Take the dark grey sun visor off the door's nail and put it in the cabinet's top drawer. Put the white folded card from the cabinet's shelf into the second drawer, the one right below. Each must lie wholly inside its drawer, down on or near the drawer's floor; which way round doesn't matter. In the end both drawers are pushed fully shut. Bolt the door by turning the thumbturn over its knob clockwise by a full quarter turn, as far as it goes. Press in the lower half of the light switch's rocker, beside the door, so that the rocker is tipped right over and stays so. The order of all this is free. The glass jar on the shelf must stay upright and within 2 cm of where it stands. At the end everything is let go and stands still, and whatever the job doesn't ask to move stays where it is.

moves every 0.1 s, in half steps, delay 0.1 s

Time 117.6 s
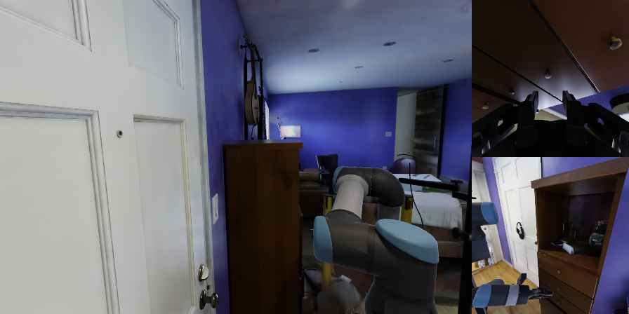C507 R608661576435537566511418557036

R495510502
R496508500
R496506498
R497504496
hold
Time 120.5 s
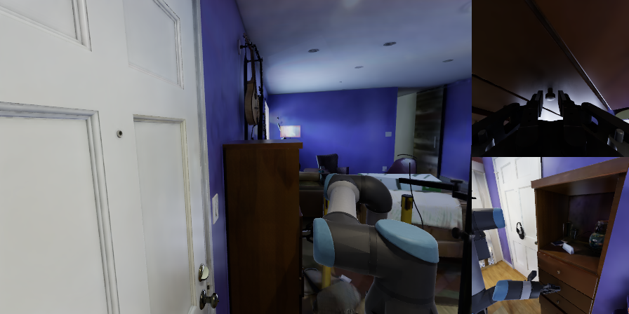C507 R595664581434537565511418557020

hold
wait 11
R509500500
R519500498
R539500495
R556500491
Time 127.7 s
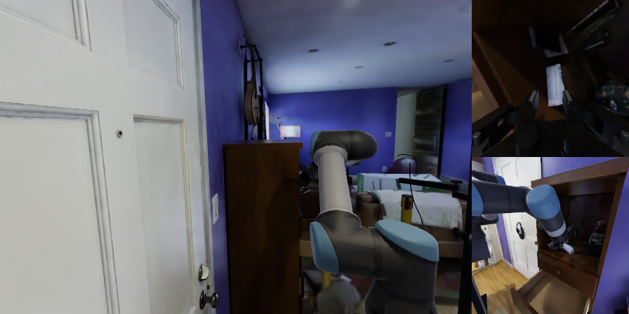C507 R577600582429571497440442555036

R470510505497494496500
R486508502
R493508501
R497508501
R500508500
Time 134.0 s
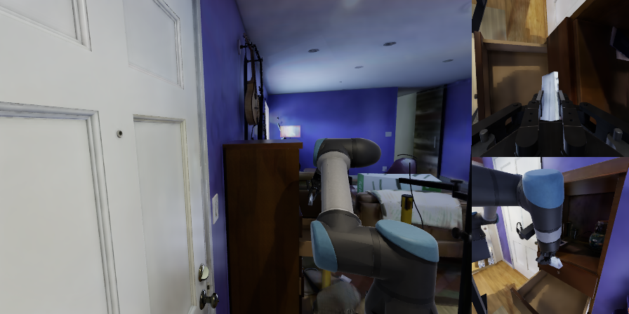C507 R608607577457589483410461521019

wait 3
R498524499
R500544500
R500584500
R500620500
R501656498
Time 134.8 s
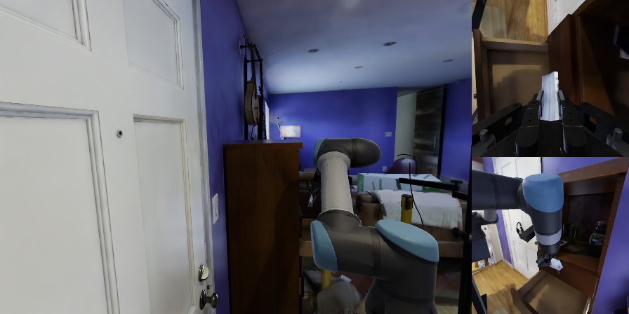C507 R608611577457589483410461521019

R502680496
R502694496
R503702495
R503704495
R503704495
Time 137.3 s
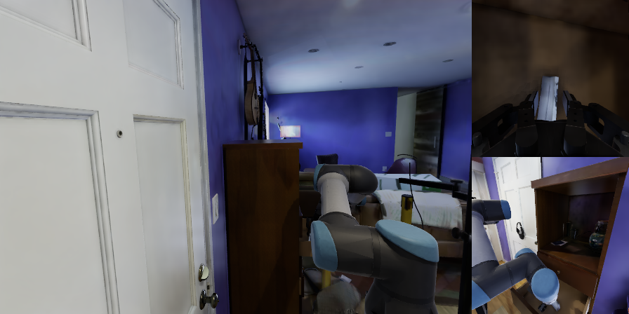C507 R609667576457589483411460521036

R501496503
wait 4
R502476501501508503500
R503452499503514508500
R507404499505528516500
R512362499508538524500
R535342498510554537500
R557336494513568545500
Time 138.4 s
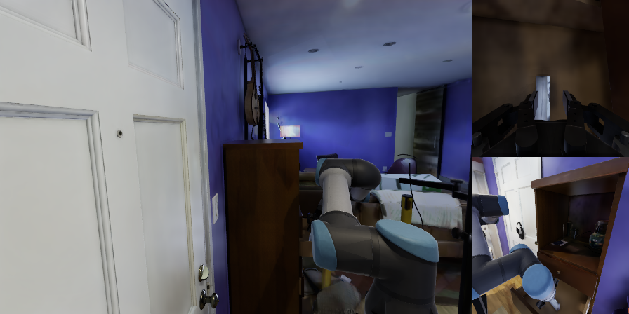C507 R609658576450586489416455529036

R588364487514578552500
R611392481515584557500
R632424476516588560500
R646448474516590560500
R656466473518590561500
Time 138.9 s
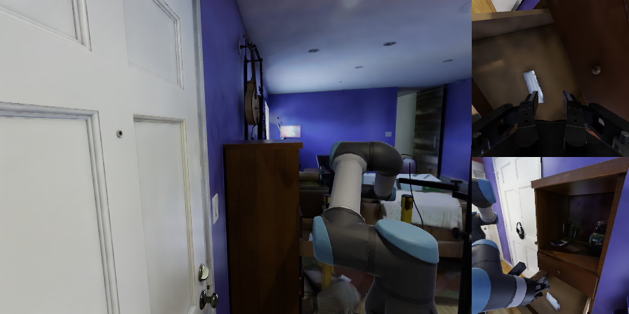C507 R622640575430569519448433553036

R661478471518590561500
R657520471516582556500
R650560472515576550500
R615618474510554537500
R583662480507534526500
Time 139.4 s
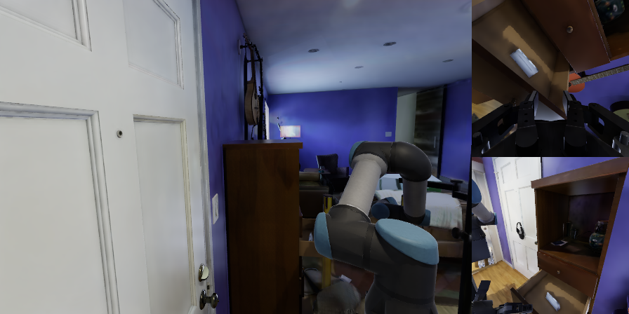C507 R646640572431545557496419559036

R525660495503518515500
R477646510503508508500
R448604518500504504500
R432570519
R428542517
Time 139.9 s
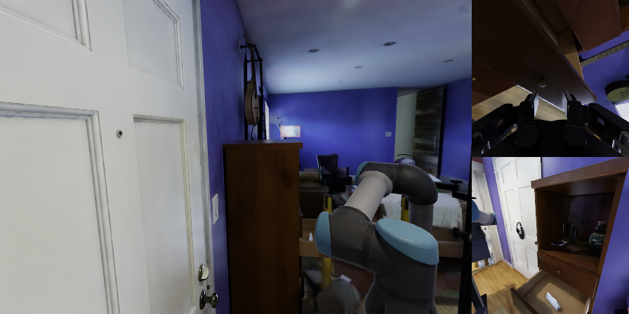C507 R651661572434538565510418557036

R430524513
R413514516
R396510518
R377508520
R360508522
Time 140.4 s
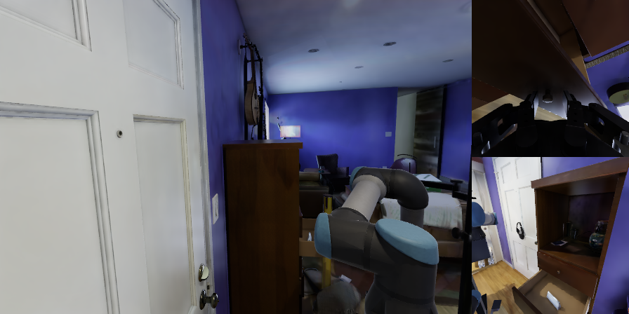C507 R639664575434537566510418557036

R351508522
R346508524
R342508522
R342508522
R352508520
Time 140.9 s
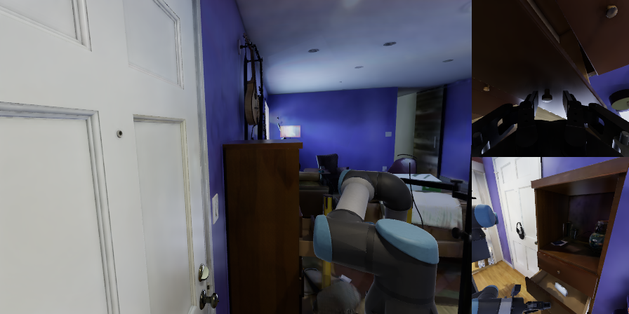C507 R619664579434537566510418557036

R362508519
R389508515
R410508510
R434508506
R448508505
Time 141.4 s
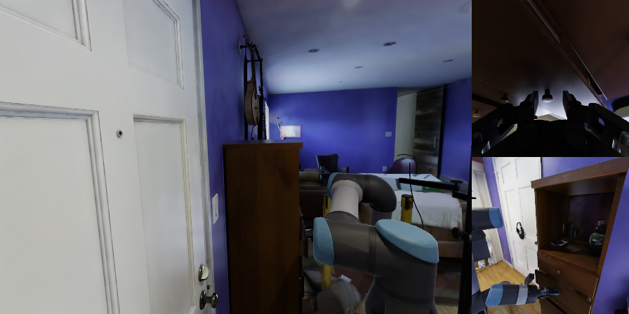C507 R601664582434537566510418557036

R462506503
R470506501
R478506500
R480506499
R482506500
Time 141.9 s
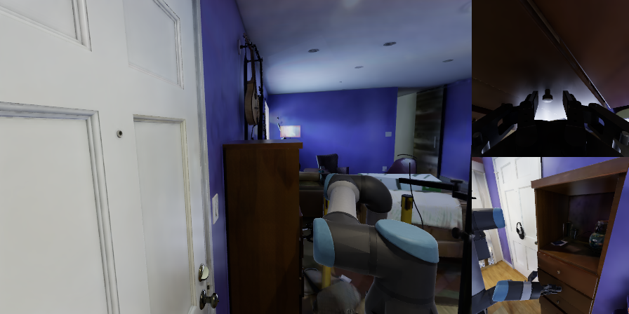C507 R596664582434537566511418557036

R483506498
R485506499
R488506498
R490506497
R492506498
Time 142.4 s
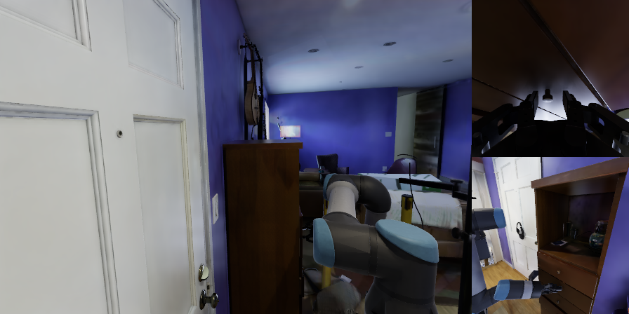C507 R595664583434537566511418557036

R492506498
R493506496
R495506497
R496506498
R496504498
R507506495
R517506493
R542506488
R565506484
R566466480
R562426480
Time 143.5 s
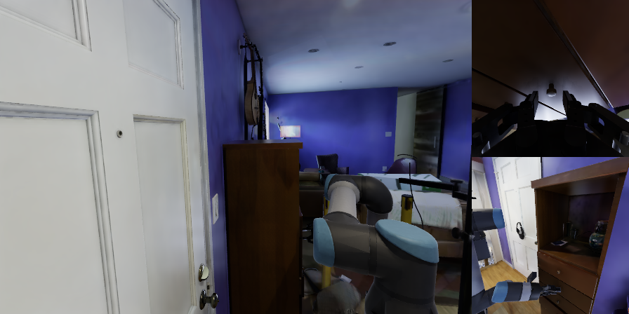C507 R598666581434538565510419557036

R549380480
R536350483
R526342484
R521344486
R515366488
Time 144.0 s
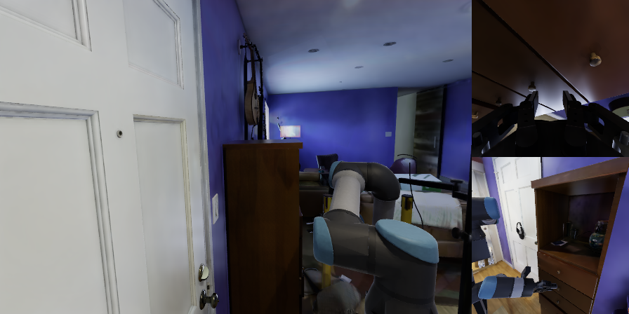C507 R604650578434538565510419558036

R514386489
R513418493
R511444497
R510464498
R509476500
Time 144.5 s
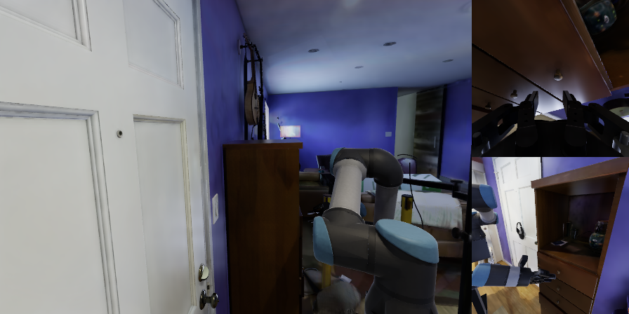C507 R605636577434538565510419558036

R506484501
R504492500
hold
hold
R500504500
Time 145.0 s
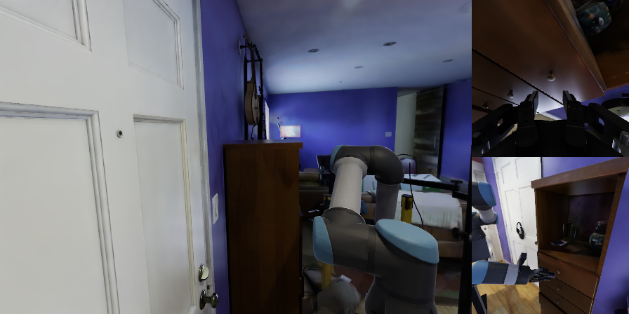C507 R606633577434537565510419557036

R499506502
R497506501
R497506501
R498506499
R498506499
R498506499
R498504499
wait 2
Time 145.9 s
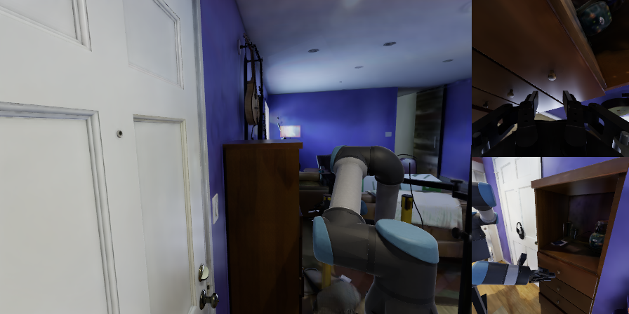C507 R606634577434537565510419557036

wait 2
R489502508502500501500
R479504514
R463506524
R448506532
R448506527503500499493
R451504522503500499493
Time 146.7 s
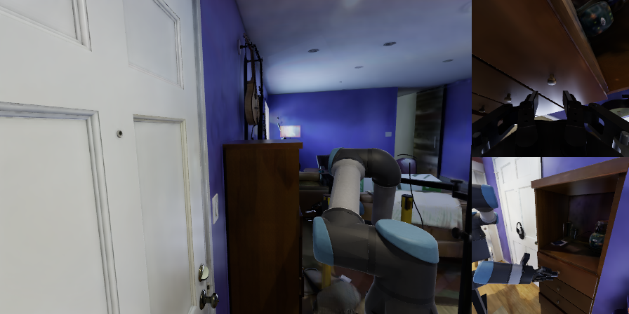C507 R602635579434537565511418557036

R463502515503500499493
R473500509
R481500506500500500492
R487500504500500500494
R492500503500500500494
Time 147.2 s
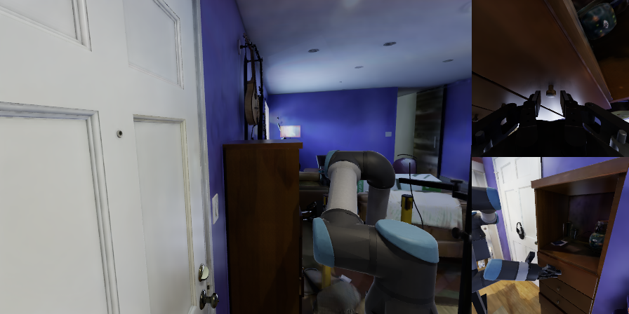C507 R596635581434536566511418556029

R495500502500500500494
R497500501500500500491
R497500501500500500492
R499500502500500500492
R500500500500500500492
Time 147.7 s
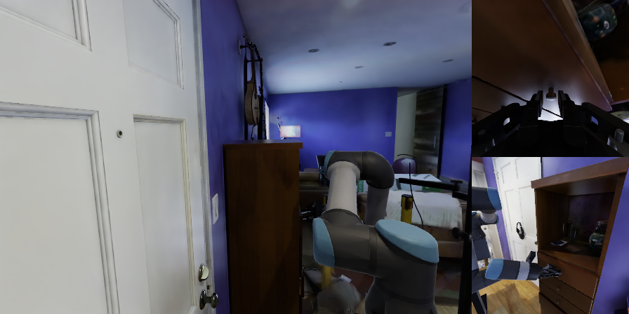C507 R595635582434536566511418556020

hold
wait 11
R510500498
R520500497
R538500492
R555500490
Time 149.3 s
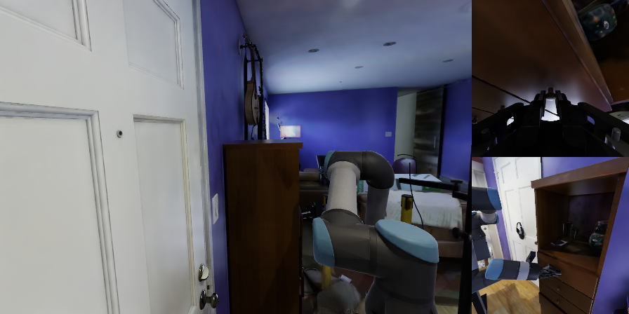C507 R595635582434536566510418556015

R577500486
R595500482
R608500479
R617500479
R619500478
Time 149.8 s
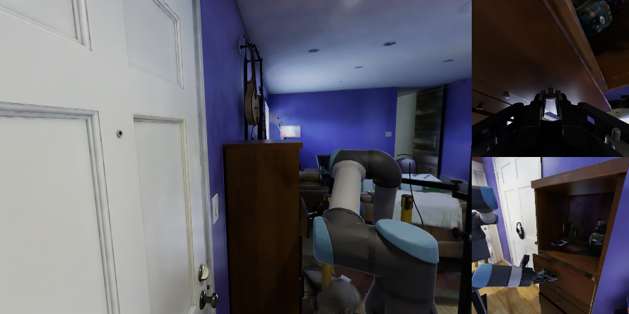C507 R606635580433536565510418556015

R622500477
R622500477
R623500476
R621500475
R621500475
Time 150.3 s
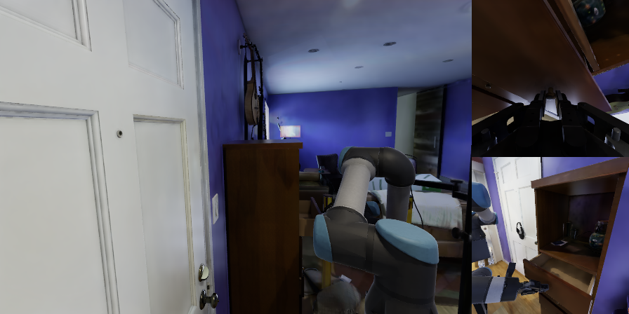C507 R623635577433536565510418556015

R620500477
R620500477
R620500477
R621500475
R613500477
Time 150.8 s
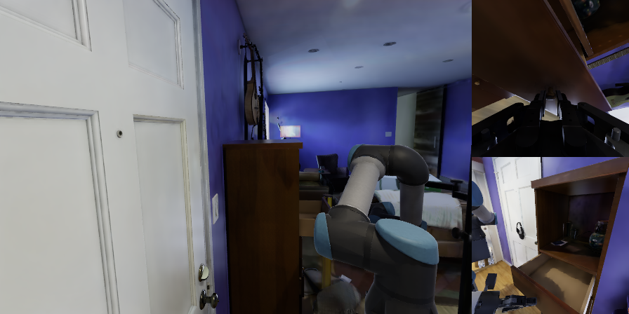C507 R640635574433536565510418556015

R606500478
R589500481
R576500483
R554500487
R537500490
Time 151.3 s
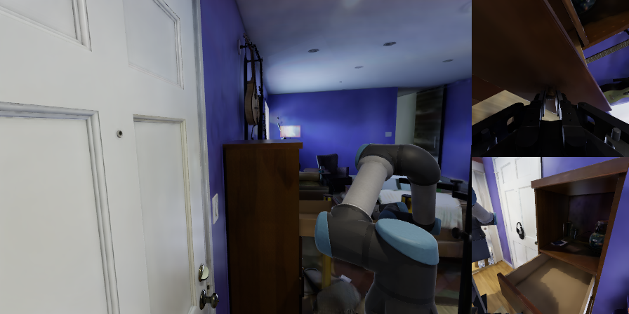C507 R654635571433536566511418556015

R522502493498502499521
R514502494498502499521
R509502496498500499521
R507502495500500500521
R506500497500500500509
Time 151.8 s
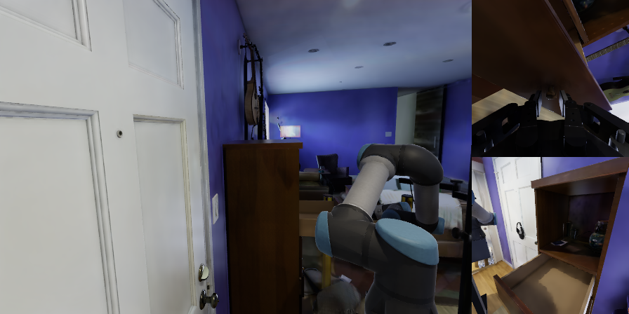C507 R657635571434536566510418556032

R505498498
R503496499
R503496499
hold
hold
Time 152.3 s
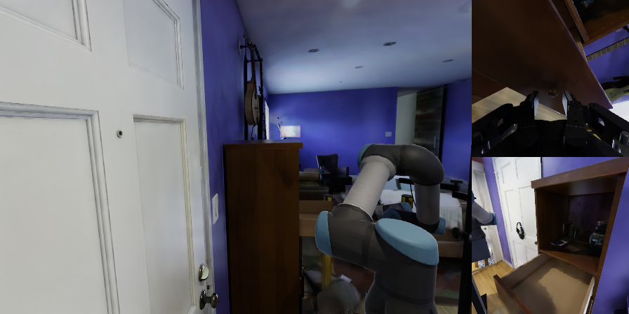C507 R658635570434536566511418556036

R499496502
R497496501
R497496501
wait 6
R513490489499502502500
R526478475498506504500
R528460476495516509500
R525444482492526516500
R518434491489534521500
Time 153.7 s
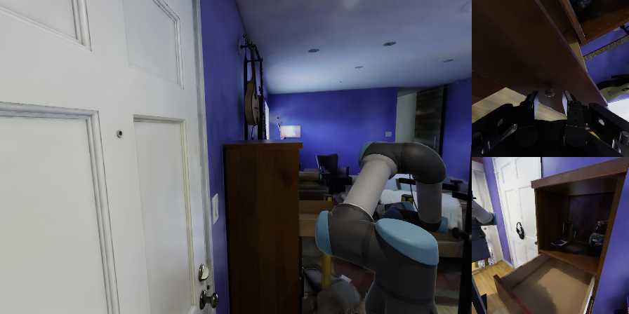C507 R659632569435536567513418556036

R510426498489540526500
R505422503488542528500
R503420504487544529500
R498416504486548531500
R492412503485550533500
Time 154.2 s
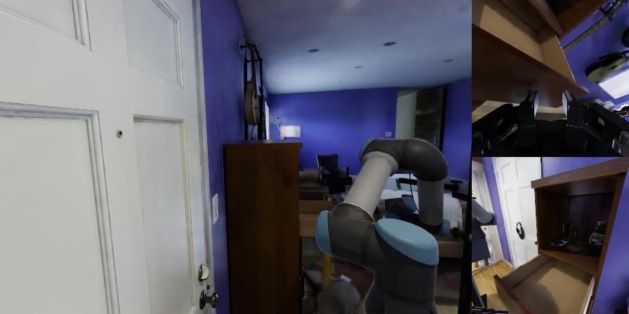C507 R661622568445533577535425556036

R460406482484546530500
R430402462484542528500
R391416432486524518500
R363432411487508507500
R344446397491494500500
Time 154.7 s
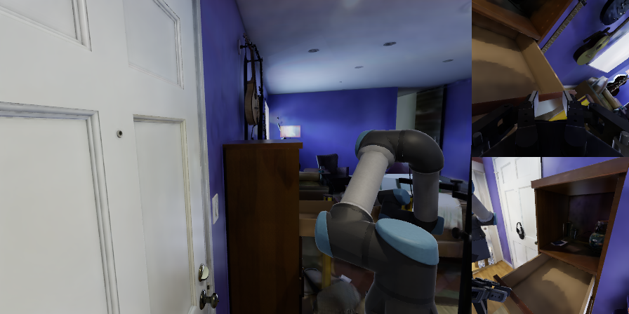C507 R653608565458532585556436552036

R333458387492486494500
R327462381494482490500
R324466380494480490500
R322468379497478489500
R321470380497476487500
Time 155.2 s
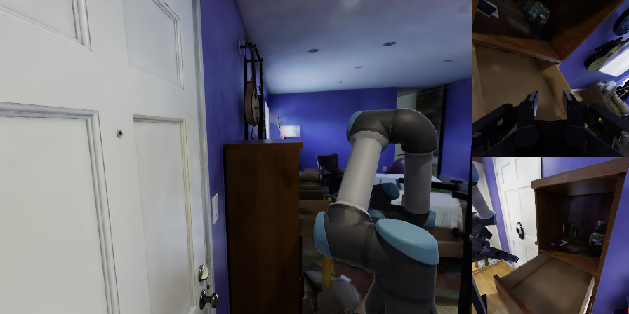C507 R628600548454537581551437558036

R319474384502474488500
R316476385507472486500
R314480390515468485492
R312482394522466484492
R306486400529462483487
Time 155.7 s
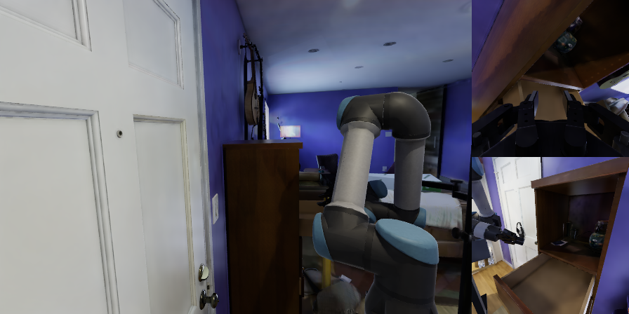C507 R601596531445538574538432563036

R304490404533458483487
R302494409540454483486
R300498412545452483488
R298504416552448482484
R297508418557446482485
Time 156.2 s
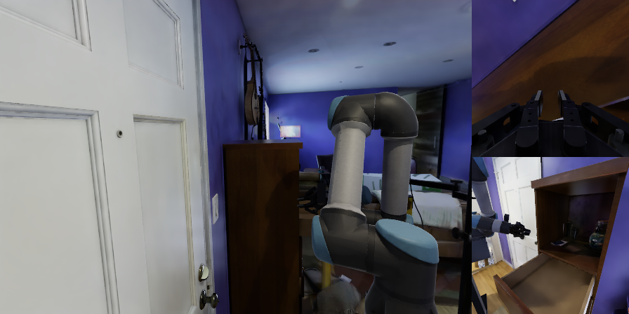C507 R571594517433531567518419555021

R310510424556448484485
R322510431553452485486
R352510442545460487490
R378510453537466490491
R418510467524478492500
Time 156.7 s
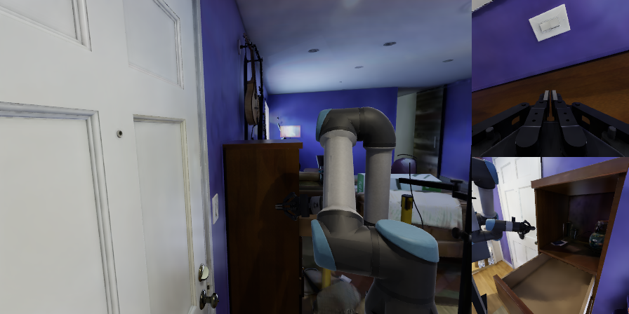C507 R543594506419520555499405532003

R447510480516486495500
R472508490508492497500
R487508495
R494506499
R498506499
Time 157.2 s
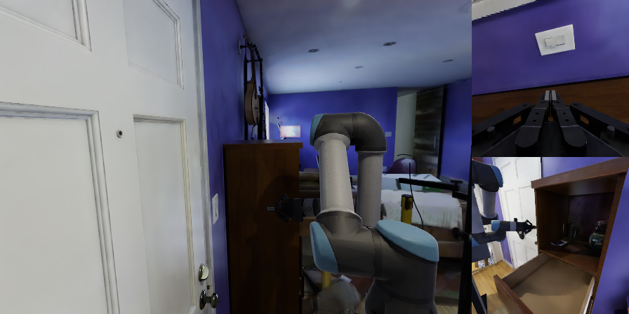C507 R535595503415517550494403523001

R500506500
R502506501
R502504501
hold
hold
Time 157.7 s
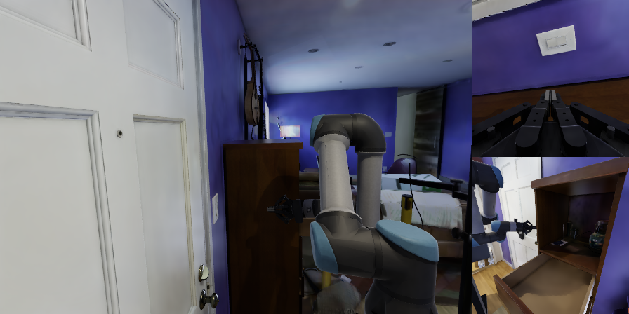C507 R534596503415517550494403523001

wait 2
R480500503501500498499
R461504507504498497499
R418510511507494495499
R383514518509492491499
R349518521512490490499
R325522525513488489499
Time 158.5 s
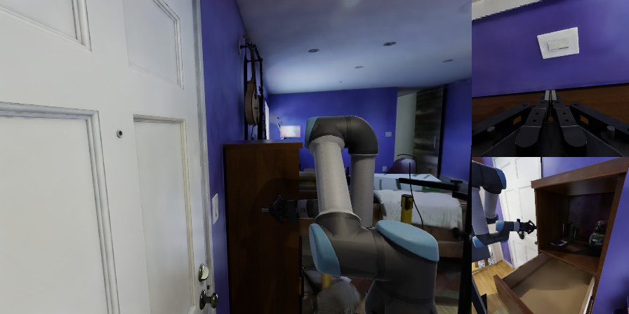C507 R526597504414518549491403521001

R312522524514488489499
R303524524515486488499
R307522524514488489499
R313520523514488489499
R343516520511492492499
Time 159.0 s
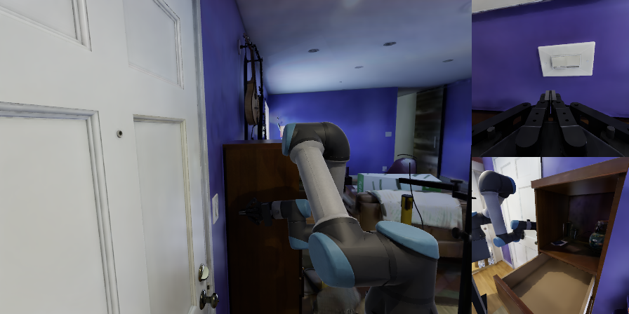C507 R499600508413520544484402513001

R372510517507494495499
R404506511
R430504509
R455502504
R472502501
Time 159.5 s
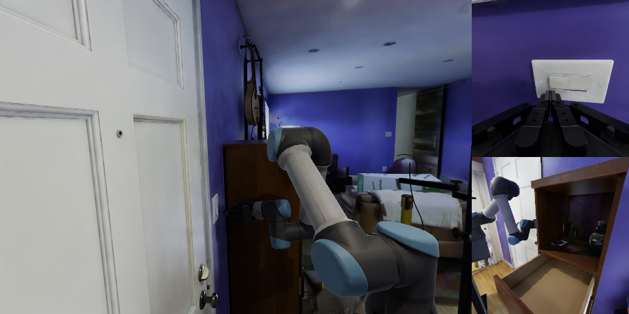C507 R481602511412521542481402509001

R484500501
R491500500
R496500500
hold
hold
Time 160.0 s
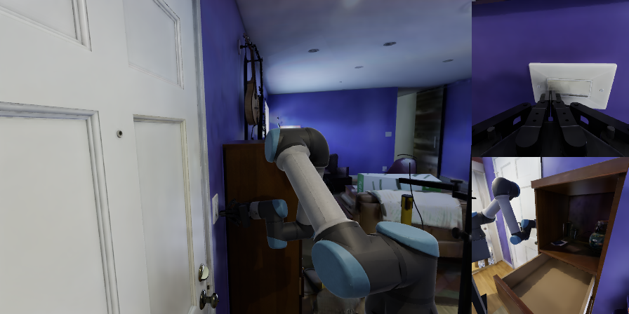C507 R479602511412521542481402509001

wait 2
R498500499
R496502498
R494502499
R494502499
R493500501
R494500499
R496500500
R495500502
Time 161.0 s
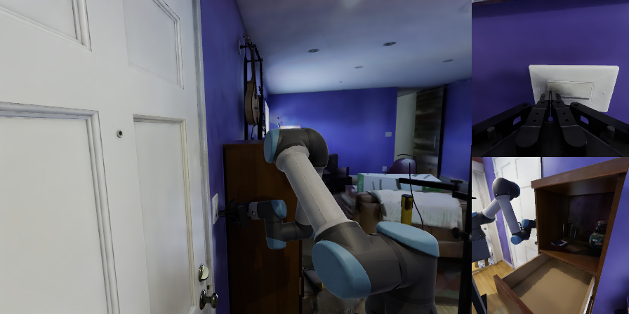C507 R477602511412521542481402509001

R495500502
R493500501
R493500501
R495500502
R500500500
